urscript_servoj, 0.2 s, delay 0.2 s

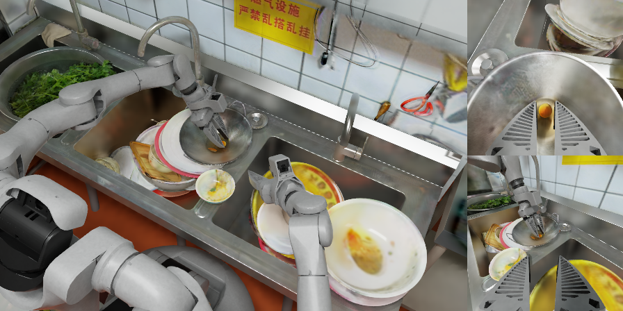R joints -77 -63 15 -130 54 -54 31, 510 -165 387, 53 62 -58, 76 -65 0, 56. L joints -2 21 78 -42 -18 22 -66, 665 61 231, 10 -44 -89, -99 -17 -2, 34. Camera -174 -462 1418, 53 30 -79, 50 -86 1
servoj([-1.3443, -1.1021, 0.2547, -2.2621, 0.9445, -0.9413, 0.5360]) # right
rq_move(136) # right
servoj([-0.0434, 0.3599, 1.3638, -0.7326, -0.3163, 0.3851, -1.1489]) # left
rq_move(183) # left

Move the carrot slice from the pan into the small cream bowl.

rq_move(135) # right
servoj([-0.0699, 0.3604, 1.4591, -0.7232, -0.4006, 0.3681, -1.1240]) # left
rq_move(182) # left
